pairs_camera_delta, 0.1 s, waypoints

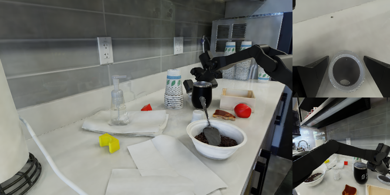R 261 -35 943, -26 46 85, 92 -14 36, 77. Camera 302, -3 -95 -31

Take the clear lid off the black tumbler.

position x=+0 y=-11 z=-5 rotation rx=+0.2 ry=-0.4 rz=-0.3 grip=+5
